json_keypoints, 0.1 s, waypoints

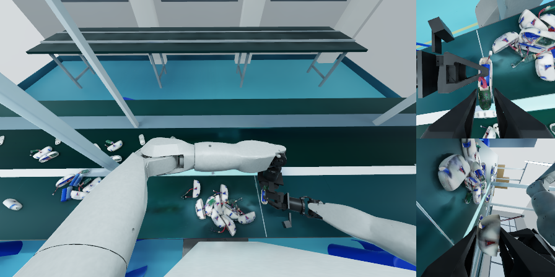R 296 -218 99, 25 95 -20, -2 21 98, 37. L 334 -216 138, -31 -5 -95, 27 95 -14, 32. Base. Head 0 54. Camera 160 59 791, 58 0 -81, 0 -100 0
{"right": {"points": [265.7, -331.8, 122.8, 296.6, -224.0, 71.3, 295.6, -212.2, 127.5]}, "left": {"points": [371.5, -210.4, 251.3, 340.7, -191.0, 134.0, 326.7, -241.0, 141.1]}, "base": [0.0, 0.0, 0.000], "head": [0.000, 0.950]}

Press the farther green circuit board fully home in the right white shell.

{"right": {"points": [265.0, -333.3, 121.7, 295.1, -221.4, 88.7, 294.8, -217.4, 108.3]}, "left": {"points": [372.3, -209.4, 250.9, 341.8, -188.9, 133.5, 327.7, -240.3, 140.5]}, "head": [0.000, 0.954]}
